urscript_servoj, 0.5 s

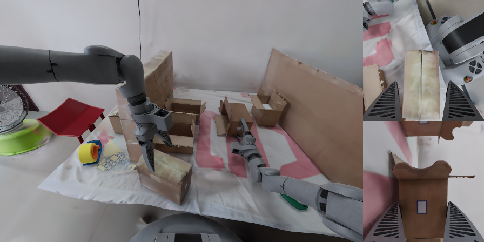R joints -17 -36 -72 -48 -14 -10 -43, 749 -337 73, 100 -1 -1, 1 -2 100, 114. L joints -53 57 107 -121 -27 32 -69, 408 101 209, -11 -23 -97, -90 44 0, 119. Base. Camera 45 26 669, 79 0 -62, 1 -100 1
servoj([-0.3025, -0.6241, -1.2536, -0.8308, -0.2390, -0.1683, -0.7573]) # right
rq_move(12) # right
servoj([-0.9170, 0.9964, 1.8706, -2.1053, -0.4633, 0.5498, -1.2025]) # left
rq_move(3) # left
set_base([0.000, 0.000, 0.0000])

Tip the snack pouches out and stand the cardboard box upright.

servoj([-0.3175, -0.6749, -1.2295, -0.9533, -0.4355, -0.3927, -0.6818]) # right
rq_move(91) # right
set_base([0.000, 0.000, 0.0004])
